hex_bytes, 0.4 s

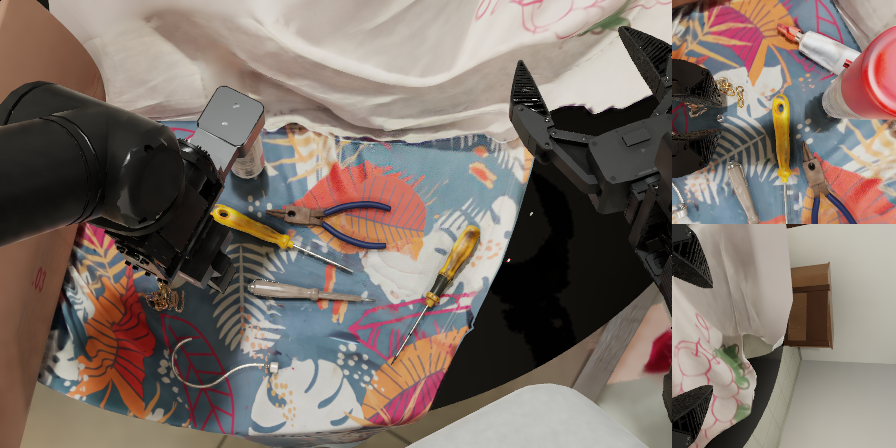R 206 875 391, -32 24 92, 94 0 33, 92. L -140 1056 219, 0 100 1, 88 0 -47, 22. Camera 1088, 0 97 25, 100 0 0

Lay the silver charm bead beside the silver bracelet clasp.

8008008008008008000007F47F68728087FD804C3D
